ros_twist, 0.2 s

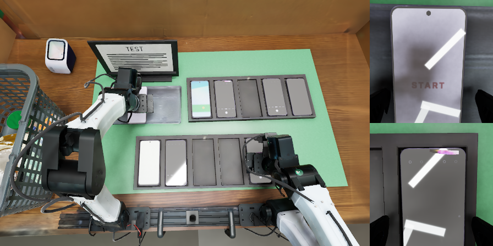R 182 -238 48, 34 -1 -94, -1 -100 1, 88. L 408 208 34, 33 1 -94, -1 -100 -1, 94. Camera 66 32 791, 33 -1 -94, -3 -100 0

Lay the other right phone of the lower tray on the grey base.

right_twist: {linear: {x: 0.000, y: 0.000, z: 0.000}, angular: {x: 0.00, y: 0.00, z: 0.00}}
right_gripper: {position: 0.089}
left_twist: {linear: {x: 0.000, y: -0.001, z: 0.003}, angular: {x: 0.00, y: 0.00, z: 0.00}}
left_gripper: {position: 0.095}
